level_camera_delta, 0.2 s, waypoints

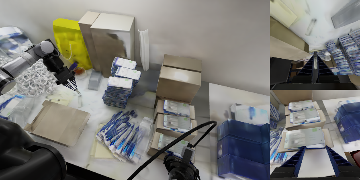R 209 732 135, 28 71 65, 92 0 -40, 74. L -377 760 536, 41 86 -31, 72 -9 69, 13. Camera 918, 0 82 57, 100 0 0

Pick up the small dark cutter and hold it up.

R493487492500499500501 L500500500500500500487
